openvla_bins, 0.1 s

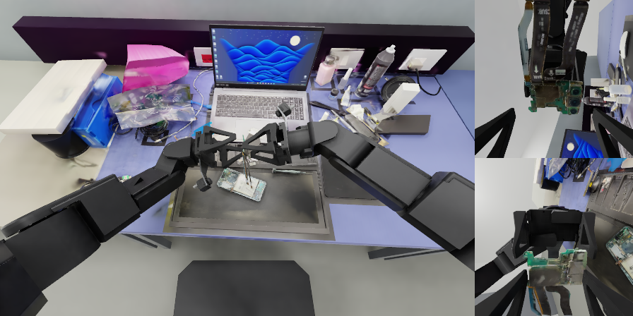R 33 -20 509, -95 14 28, 31 33 89, 60. L 0 -32 525, 95 -15 -27, 31 35 88, 86. Base. Camera 616, 0 -50 -86

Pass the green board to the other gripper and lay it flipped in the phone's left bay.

128 128 128 128 128 128 138 130 128 127 128 128 128 221 128 128 128
